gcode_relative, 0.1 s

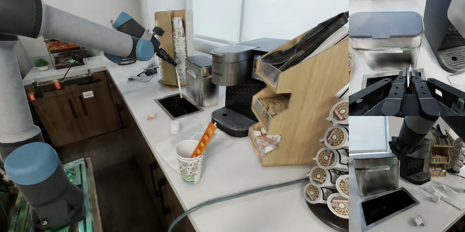R 584 304 252, 70 -9 -71, -13 -99 0, 5. Camera 211 -548 497, 33 80 -50, 90 -43 -9

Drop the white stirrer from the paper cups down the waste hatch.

G91 G1 X-0.4 Y-0.2 Z0.5 A0.0 B0.0 C0.0 S2.4
